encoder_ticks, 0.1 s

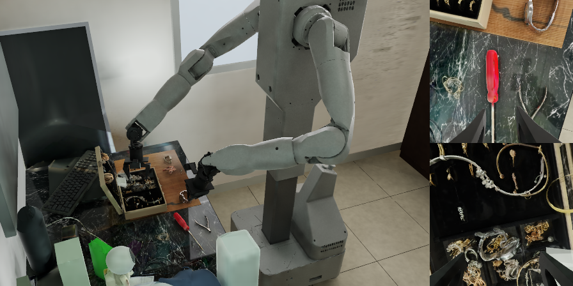R joints -55 -9 81 31 -16 -21 47, 715 -14 79, 9 33 -94, 97 -24 1, 70. L joints 28 54 -58 -91 3 28 39, 544 253 142, 27 -29 -92, -95 -22 -21, 29. Torso joints -123. Base. Camera 902 1522 1304, -28 -78 -56, -94 34 0
1427,1943,2965,2402,1870,1810,2583,70,2364,2664,1388,1008,2079,2372,2497,29,-123,0,0,2048

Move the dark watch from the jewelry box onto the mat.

1427,2001,2975,2272,1875,1889,2599,71,2364,2664,1388,1008,2079,2372,2497,30,-123,0,0,2048
